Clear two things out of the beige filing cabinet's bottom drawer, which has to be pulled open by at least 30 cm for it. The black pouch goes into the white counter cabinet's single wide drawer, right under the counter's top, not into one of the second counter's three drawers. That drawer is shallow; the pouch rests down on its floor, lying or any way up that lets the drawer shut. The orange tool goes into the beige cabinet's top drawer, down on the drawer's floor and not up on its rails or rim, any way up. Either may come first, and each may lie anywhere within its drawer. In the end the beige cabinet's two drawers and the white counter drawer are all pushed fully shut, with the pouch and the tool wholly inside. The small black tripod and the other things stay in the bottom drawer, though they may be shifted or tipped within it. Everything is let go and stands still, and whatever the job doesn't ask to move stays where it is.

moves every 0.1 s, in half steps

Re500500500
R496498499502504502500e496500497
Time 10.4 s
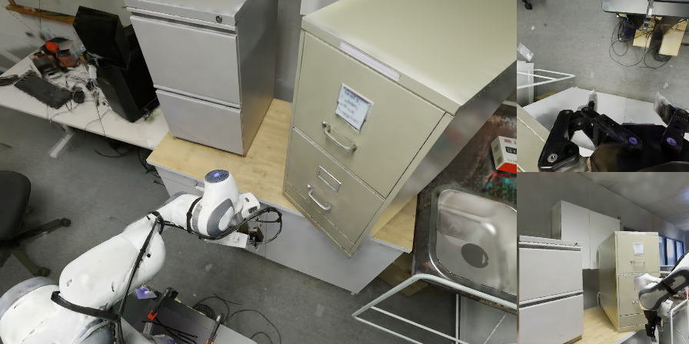C555 R485750341519596481406524525079e410640261

R492496499505508505500e494500497
R488494498509516509500e489500494
R482488500514522514500e483500492
R480484499518528517500e475500490
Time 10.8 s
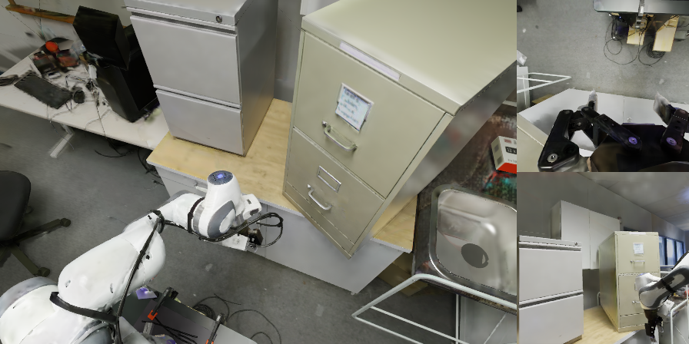C555 R484750341515597483407520531079e410640261

R475478503520532517500e469500488
R473472504524536519500e463500489
R471468508525538522500e459502490
R470464510527542524500e452502493
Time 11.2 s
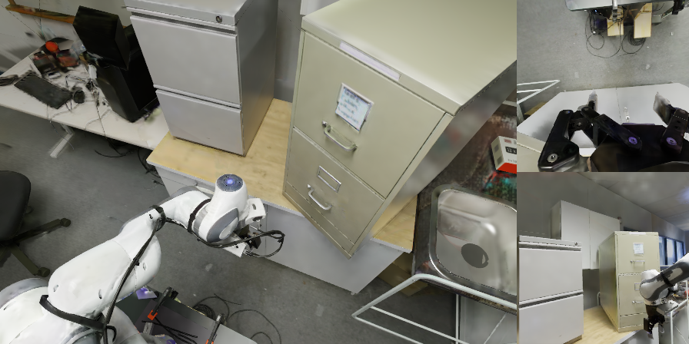C555 R480747343502600495414504551079e406640260

R470460514531544524500e448504497
R471456518533546527500e445504502
R475452523535546527500e440506508
R480450528535548527500e439508516
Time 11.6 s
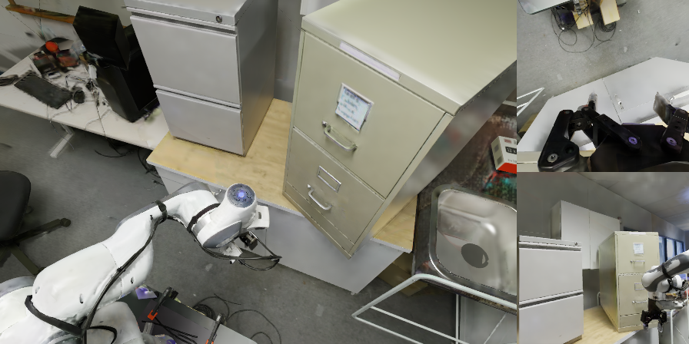C555 R477741348490598515430483569079e399641261

R487446535537548525500e438510524
R496446540539550526500e437512534
R506444541541550524500e438514542
R518444543541550522500e440516552
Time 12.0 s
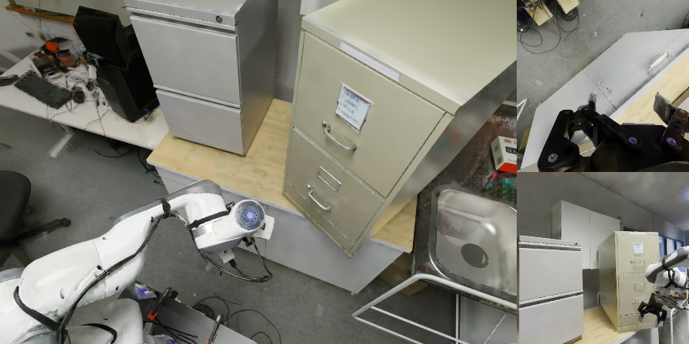C555 R477734355485592536451462578079e392642264

R530444543542550520500e443518561
R541446542542550520500e450520570
R553448540542548518500e455524577
R566452535540548516500e464526584
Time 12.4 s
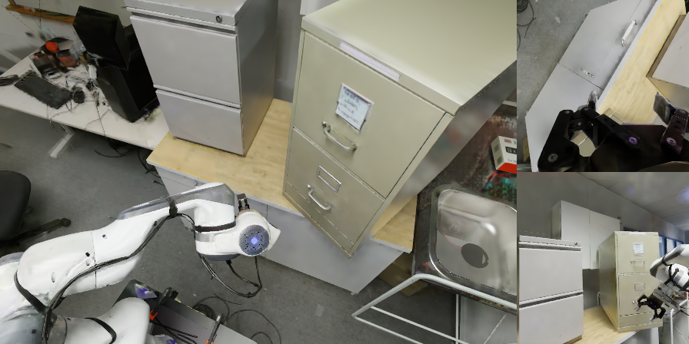C555 R485725363491578562480438576079e386644274

R577458529541548514500e472528587
R586462522539548511500e479530590
R593466515539546509500e487532591
R598472506537544507500e495534592
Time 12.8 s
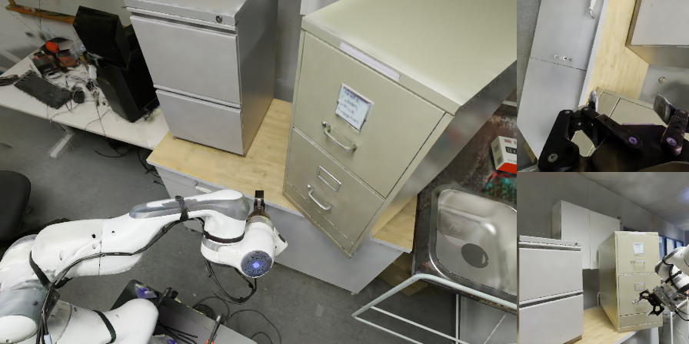C555 R498719367504563578503422563079e384648285

R604478496536544505500e503536593
R605482488534542505500e510536590
R606486480532540502500e516536587
R603490474530536502500e521536582
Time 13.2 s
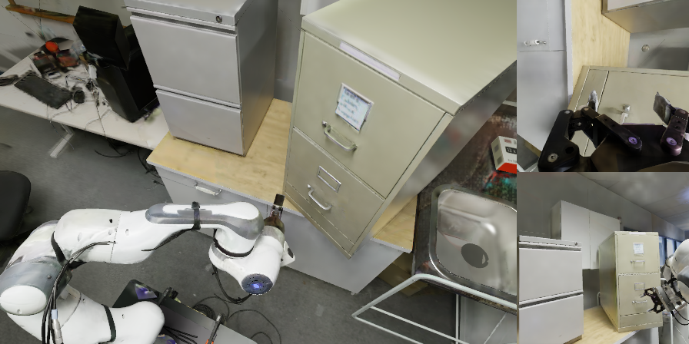C555 R512716366520550584517413547079e385651295

R597494469526534500500e526534576
R592498466524530499500e529532569
R582500465520528499500e528530560
R571500467518524499500e527528552
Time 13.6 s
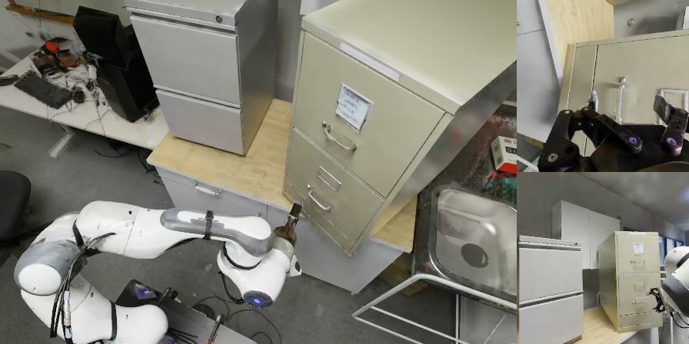C555 R528715360536538585525408530079e390655304

R558500472514520498500e524524544
R545500478512514498500e519520537
R530500486508508497500e516516529
R519500493506504499500e511512520
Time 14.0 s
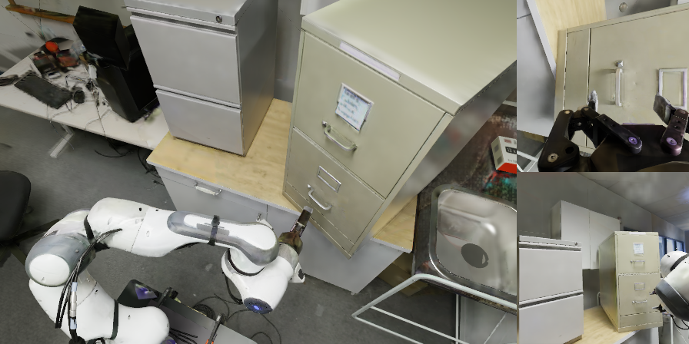C555 R534716357543534584527407524079e392657308

R510500497
R506498499
R504498501
R504498501
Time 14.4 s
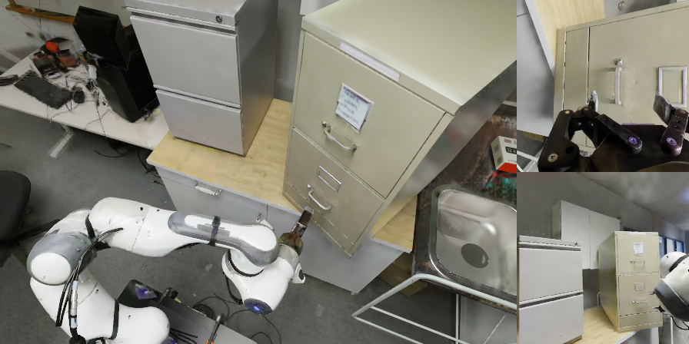C555 R535715357544533584527406523079e392657309

R504500501
hold
hold
hold
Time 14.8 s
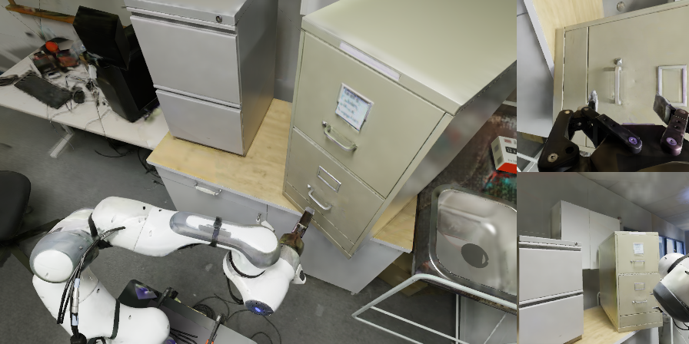C555 R535716357544532584527406522079e393658310

hold
hold
hold
R512506514500500498460
R524512530500500498460
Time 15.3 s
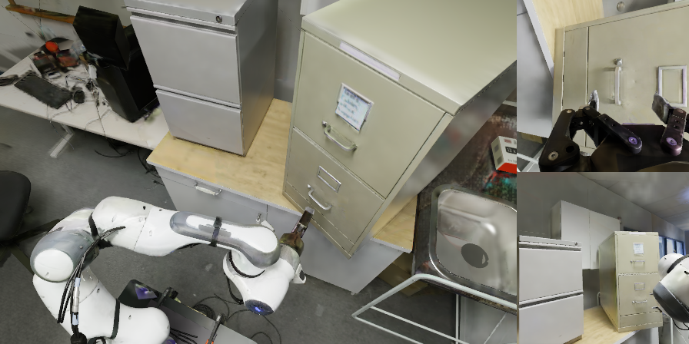C555 R535716357544532584526406522072e394658311

R540520548500500500461
R551520556500502500470
R557516556500504500479
R545504539500504498488
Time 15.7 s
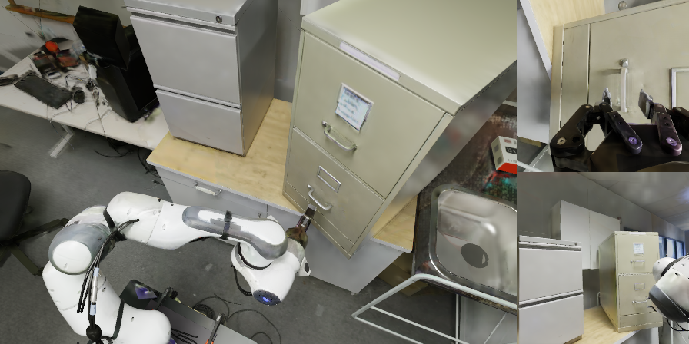C555 R540721364543532584527406522039e399660314

R539500536
R534496531
R532498531
R528498528
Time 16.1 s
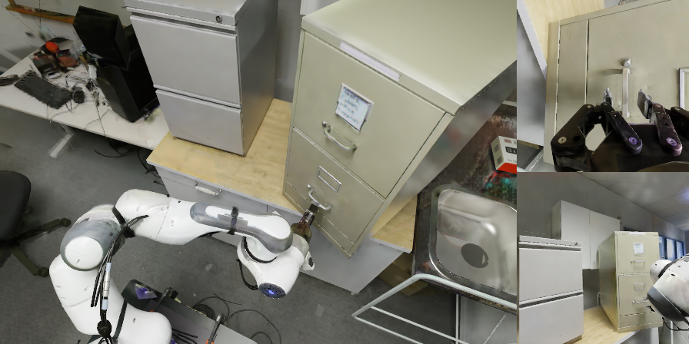C555 R543723369543532584526406522038e402662316

R524494519
R522492517
R522492517
R522492519
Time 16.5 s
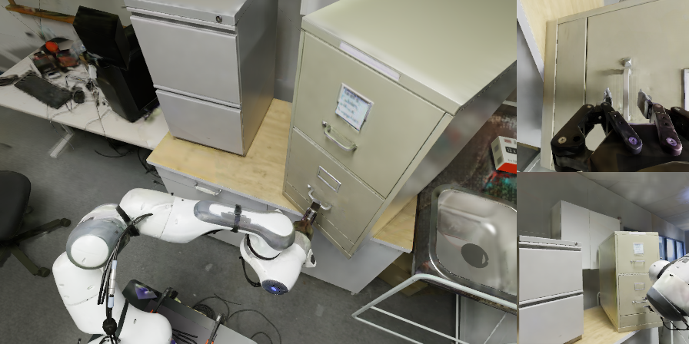C555 R544723371543532584526406522038e404662317

R521494521
R520494519
R518492515
R515492510
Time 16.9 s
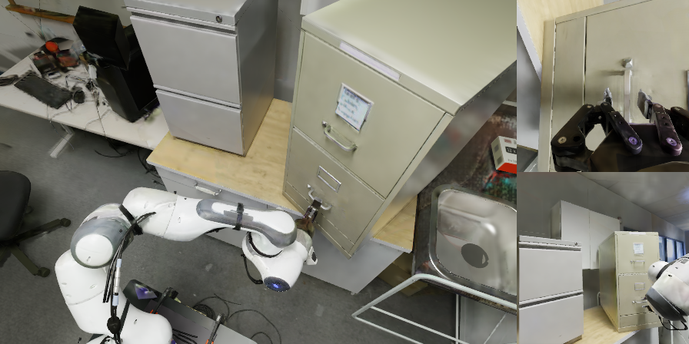C555 R546724373543532585526406522038e406663317

R513490506
R514490504
R512490504
R512490504
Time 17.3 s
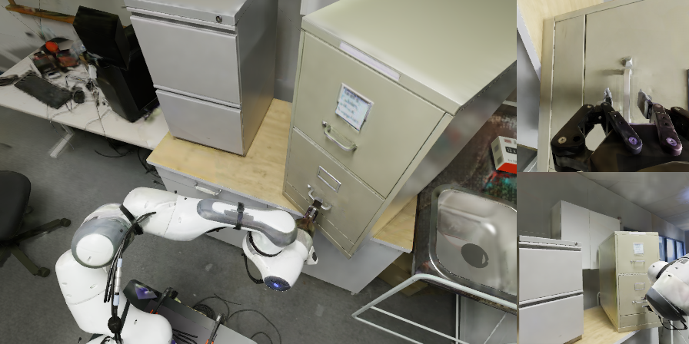C555 R546724373543532584526406522038e406663318

R509490505
R505492505
R502494502
hold
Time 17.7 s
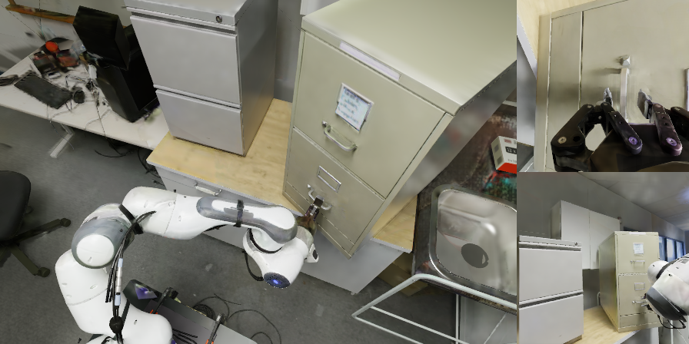C555 R547723374545532583526406522038e406663317

hold
hold
hold
R498504500
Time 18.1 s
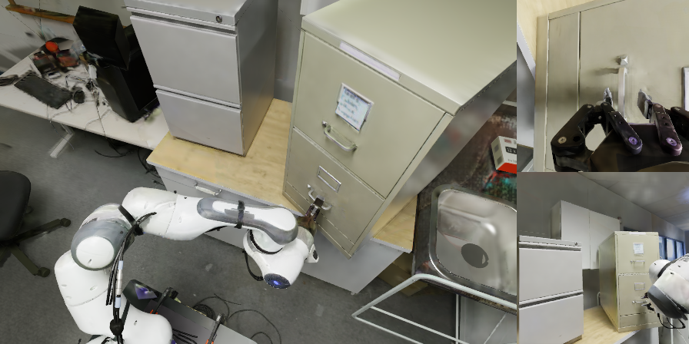C555 R548722374545531584526406521038e406662316

R498504500
R498504500
R498504498
R498504498
R498504498
R498504498
R498504498
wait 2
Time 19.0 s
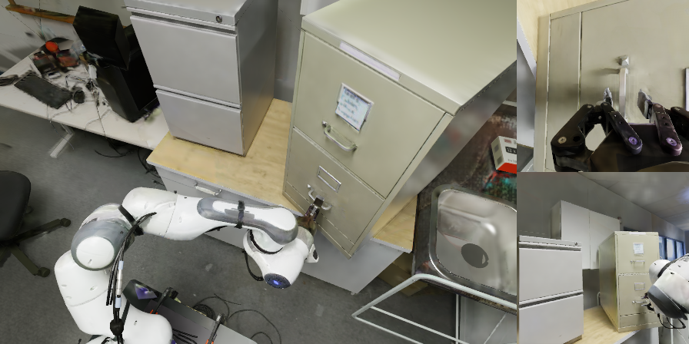C555 R547723374545531584526406521038e406661316

hold
R500502498500500502462
R500502500500500502462
R500500500500500502465
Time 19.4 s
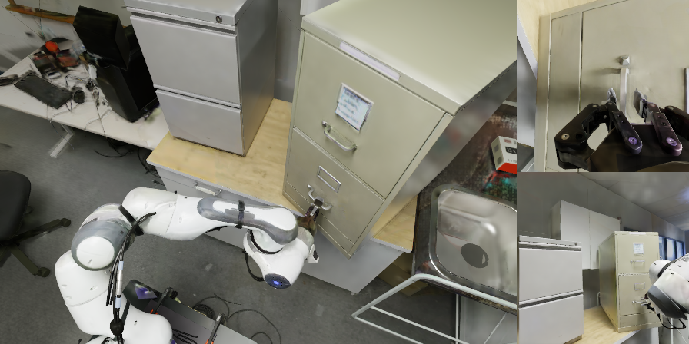C555 R547723374545532584526406522022e407661316

R500500500500500502473
R500500502500500502482
R500496502502502500489
R500496502502502500489
R500496502502502500489
R500496502
R500496502
R500496502
R500496502
R485496490499500504490
R469496477499498508490
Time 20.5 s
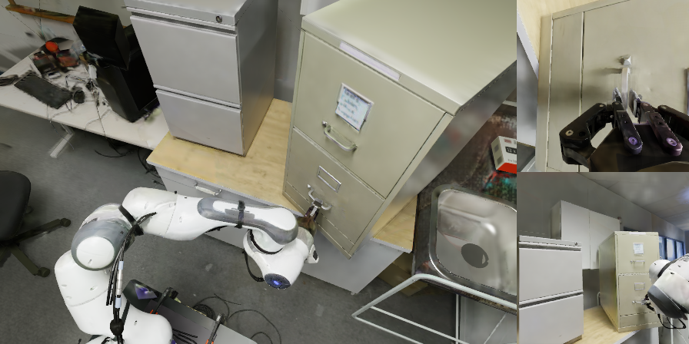C555 R547723373545532583526406522011e406661316

R445496458496494512490
R423498441496490516490
R420498438498490516490
R413498431500488518490
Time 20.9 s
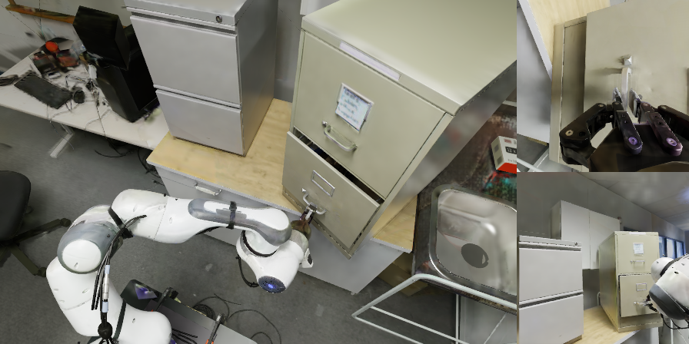C555 R541723368542538582531409526012e401660314

R407498429499486520490
R402498424499484522490
R419498440501486518490
R418498438501486518490
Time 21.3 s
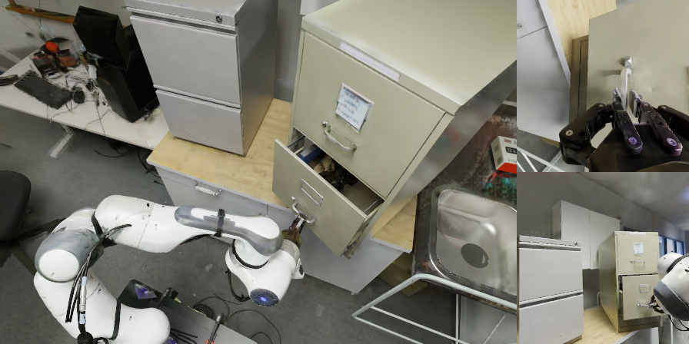C555 R531723360536543583536412530012e394657310

R416498436501486518490
R407498429499486520490
R421498441500488516490
R416500438500488516490
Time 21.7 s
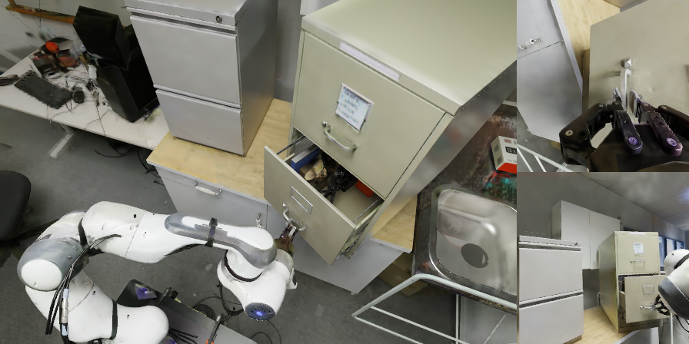C555 R522723353529546584541415532012e390656306

R412500433498488518490
R403500426495488522490
R416500438498490518490
R412502435498490518490
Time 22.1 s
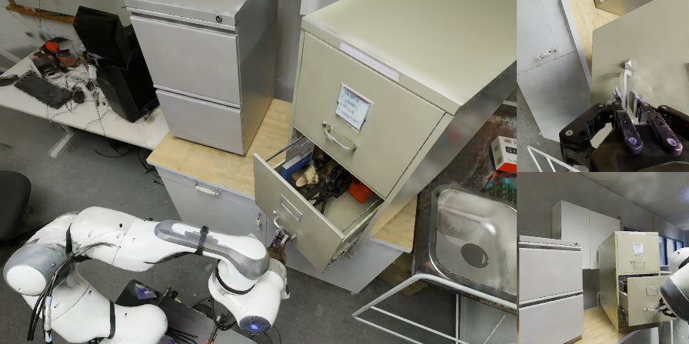C555 R514723346523549584545418535012e385656304

R409502431495490520490
R398502423495488522490
R412502435496490518490
R408502433496490518490
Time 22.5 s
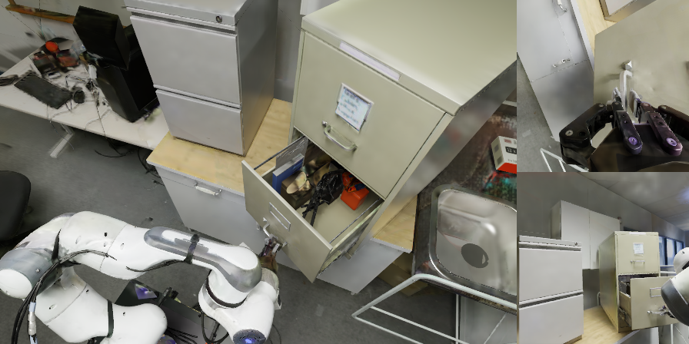C555 R505723339516552584549422539012e381658304

R405504430496490518490
R397504425496490518490
R412504437496492516490
R408504433498492514490
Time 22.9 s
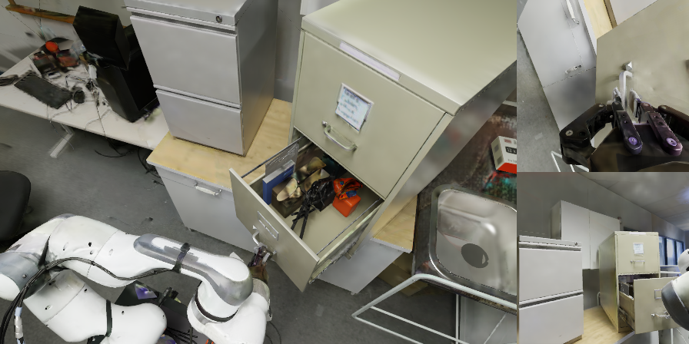C555 R496723331511554583552425541012e377659303

R405504430496492514490
R396506423496492514490
R410506435496494512490
R406506434499496510490
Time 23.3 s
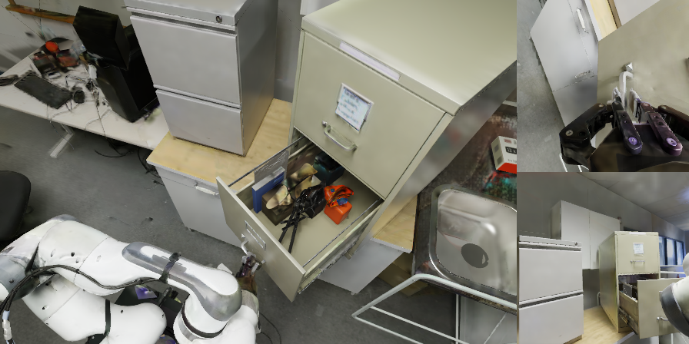C555 R487722324507555583554428544012e372662304

R404506432497496508490
R395506425497496508490
R412506437497496508490
R408506435499496506490
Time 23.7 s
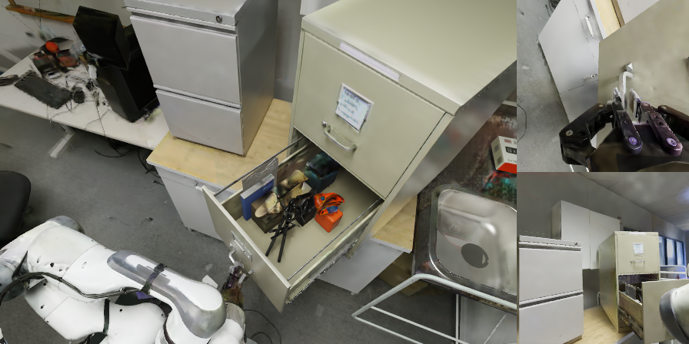C555 R478722316505556583555429544012e367666304

R406506434499496506490
R401506430499496506490
R413506442499496506490e483542532
R419506444e491542537
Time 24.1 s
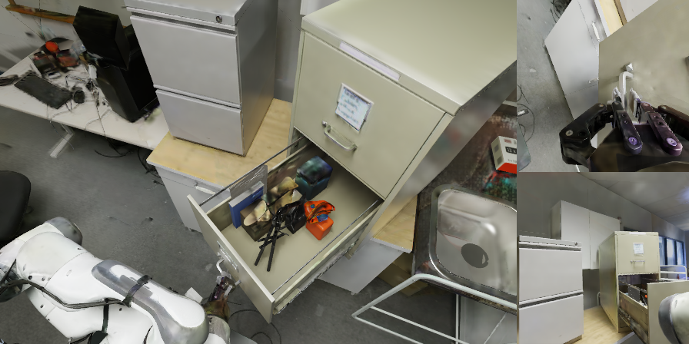C555 R469722309504556583556430545012e363670305

R424506449
R428506454
R431506456499496504490
R439506461499496504490
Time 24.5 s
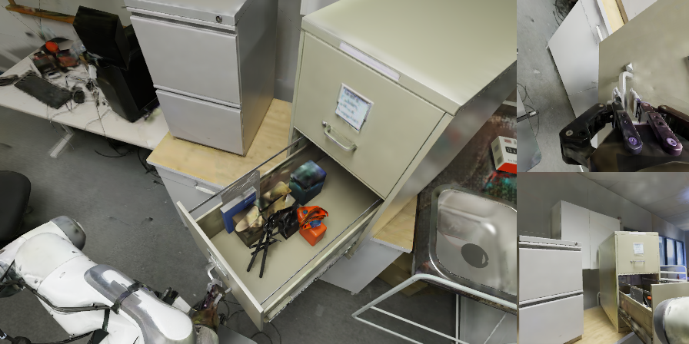C555 R463722304504557582557431545012e362673308

R444506466499494504490e516520532
R450506471499494504490e520516533
R451506473499494504490
R453506473499494504490
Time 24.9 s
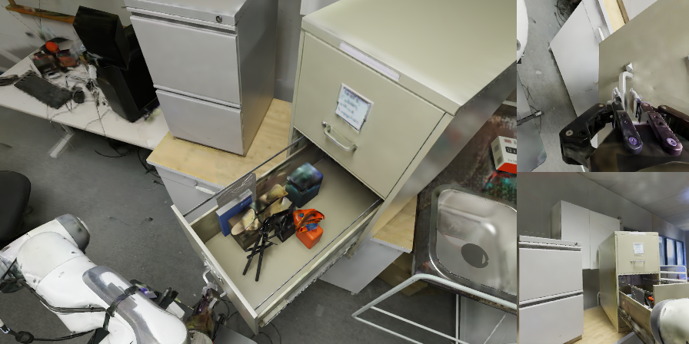C555 R460722302504557582557431545012e363675310

R451506473499494504490
R453506473499494504490
R457506478499494504490e519510525
R462506481e519510525
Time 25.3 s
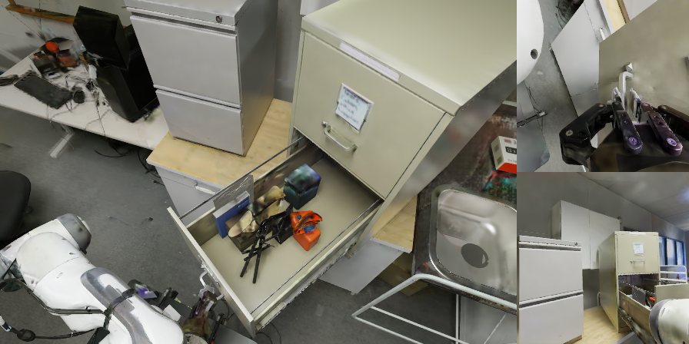C555 R458722300504557582557431545012e363675311

R466506483
R468506485
R469506488
R469506488
R469506488
R469506488
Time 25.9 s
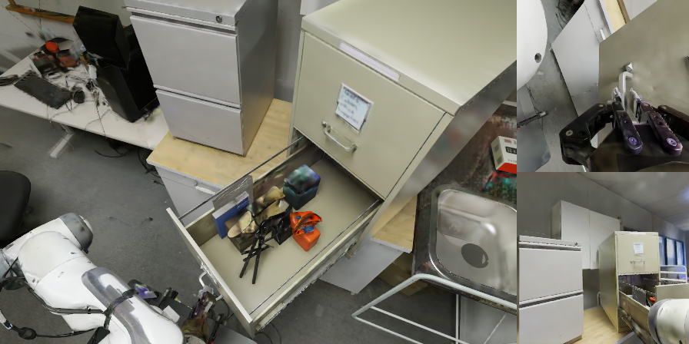C555 R458722300504557582557431545012e364675312

R485504494500498502516
R500500500500500500516
R491490479500498500516
R479480459500496502509
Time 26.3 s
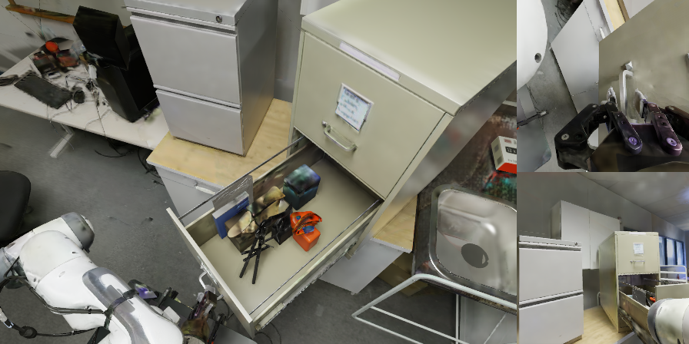C555 R458722299504557582557431544027e364675312

R479444434494494501540e552460501
R479408418490492499540e560442490
R493374416486492498540
R507356418482492498540
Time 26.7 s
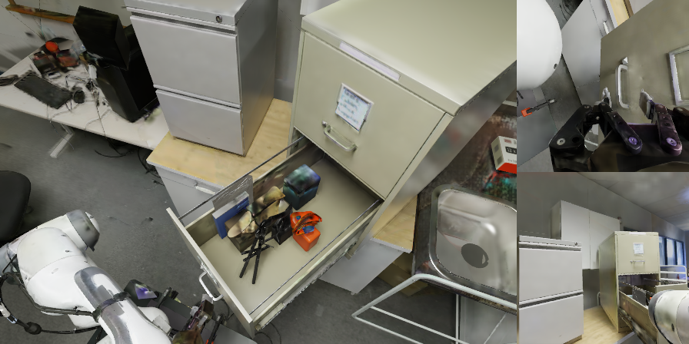C555 R458715290508562578557433548043e368673313

R513348423480492499536
R516346426478494501528
R516346428477494503520
R518346428477496505512
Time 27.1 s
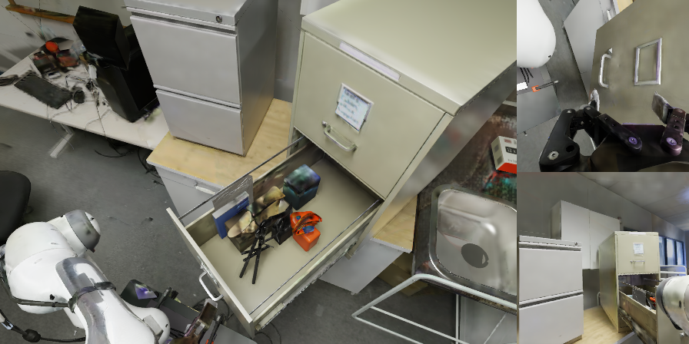C555 R464692279512573568554438557077e374665308

R523346435475496507500
R530346442473496508500
R543352464470496512500
R555358483466498515500
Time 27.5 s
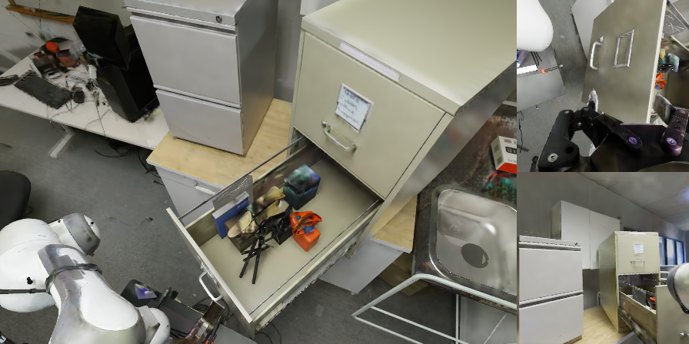C555 R471670273516581556555445563079e380657302

R559390512467496520500
R556420530471496520500
R551444541475498521500
R531464526481498518500
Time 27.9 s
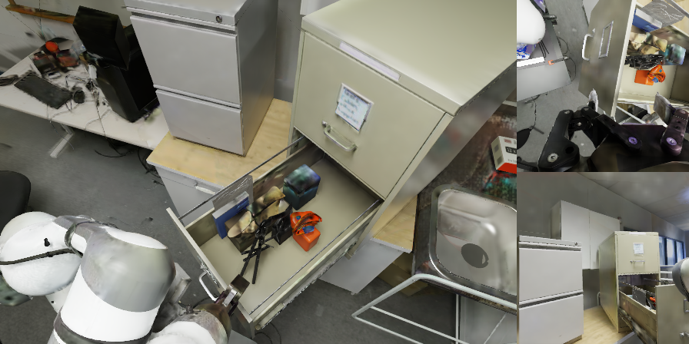C555 R481660278512588545558457569079e386652299

R532476531484498516500
R537486535484500514500
R546492547484500514500
R539494536486500512500
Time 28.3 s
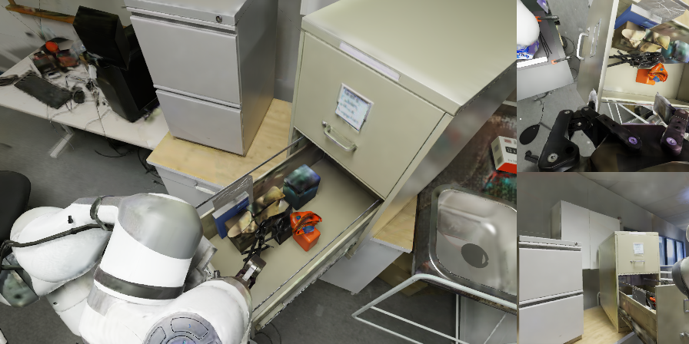C555 R488658287508592537561466572079e391651298

R543502538487502508500
R549506541487502506500
R556512548485502504500
R545510539489502505500
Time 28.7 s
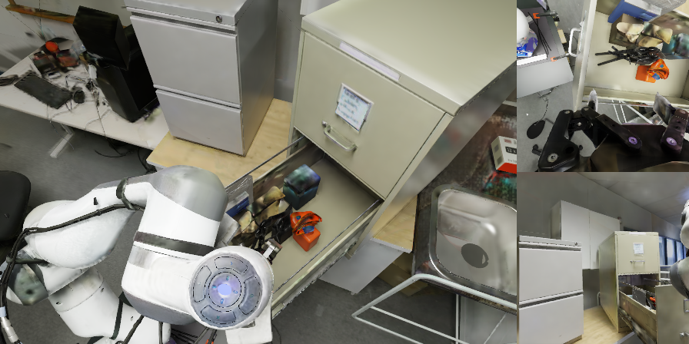C555 R496661294507595531563472572079e394651300

R545514541489502505500
R549520543490502503500
R558526550490502501500
R545520541494502501500
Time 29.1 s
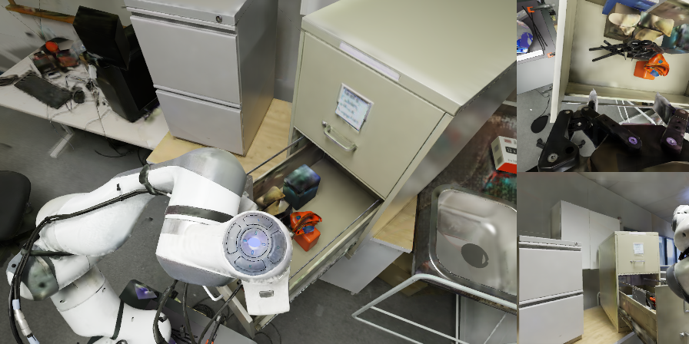C555 R503665302507596525564476573079e397652302

R545524541494502501500
R547528543494502501500
R554534550492504499500e534514529
R543528540494502501500e531514526
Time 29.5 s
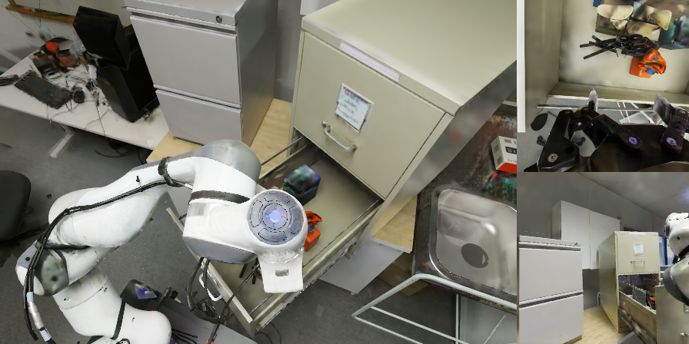C555 R510670309509597522566478572079e399653304

R545530539492504499500
R547534541490504499500
R554540548490504499500
R541532538492504499500
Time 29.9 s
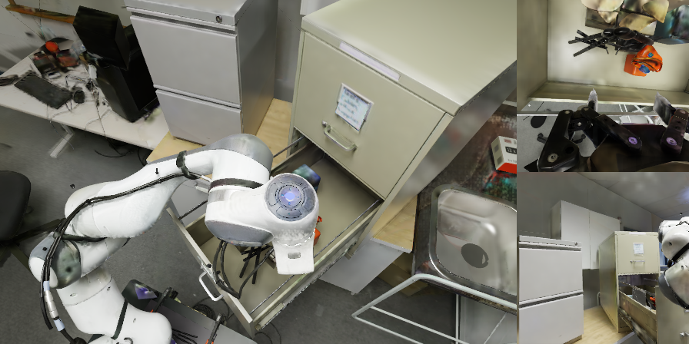C555 R517676316511598519567479571079e402655308

R543534538492504499500
R547536541492506499500
R554542548492506499500
R543534536494504499500
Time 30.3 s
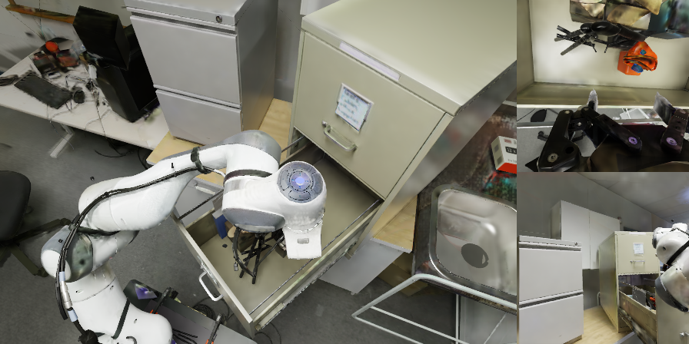C555 R524682323513598516569480570079e405657311

R543534536494506501500
R542532534496508501500
R542532534498508502500
R538530530498508502500
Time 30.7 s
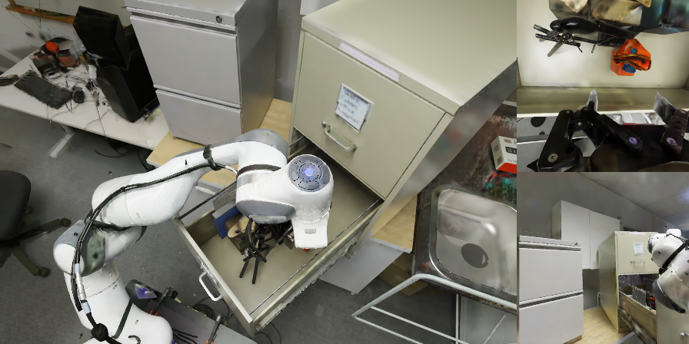C555 R529687329514598514571480568079e408659313

R531524523498506502500
R526518520
R522514515498504502500
R518512513
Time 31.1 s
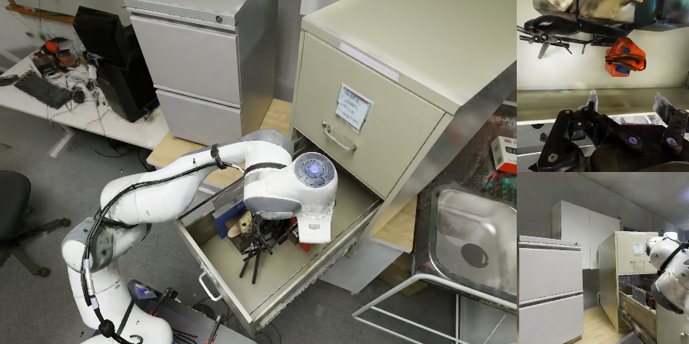C555 R533690333515598514573480565079e411660315

R517512510500504502500
R517512510
R517512510
R515512508500502502500
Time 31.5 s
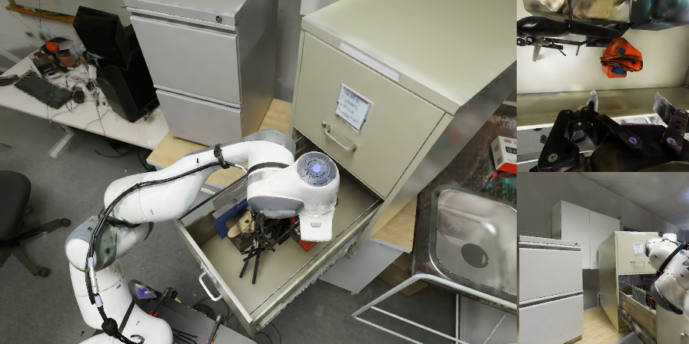C555 R535692335515598514575479563079e412661315

R511510506
R508506501
R506504499
R506504499
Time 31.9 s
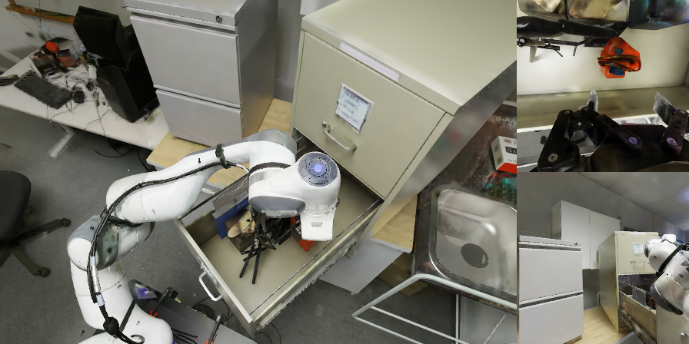C555 R536692335515598514575479563079e413661316

R504504499
hold
hold
R494500499
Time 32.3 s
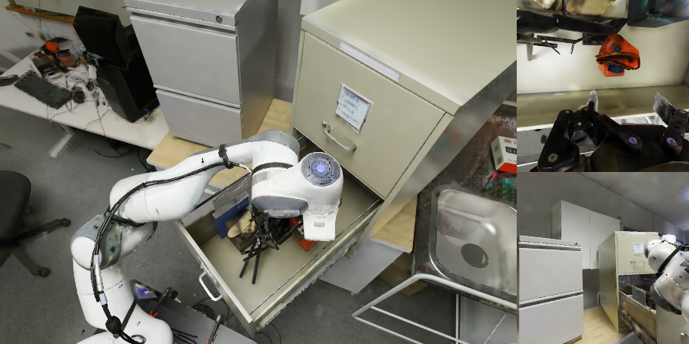C555 R537693335515598514575479562079e414662316

R492500501
R492500499
R494500499
hold
